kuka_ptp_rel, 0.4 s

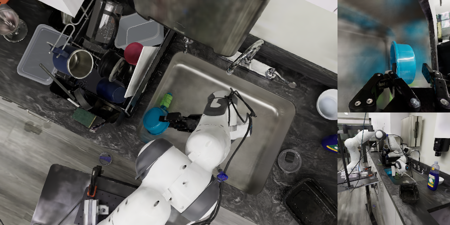R joints -27 61 -2 -97 46 101 -60, 461 -56 -43, -16 88 -46, 17 48 86, 55. Camera 307 -116 1304, 14 4 -99, 28 -96 0

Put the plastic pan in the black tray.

PTP_REL {A1 4.09, A2 -3.28, A3 -0.93, A4 -3.68, A5 2.96, A6 2.51, A7 15.32}
GRIP(46.1)
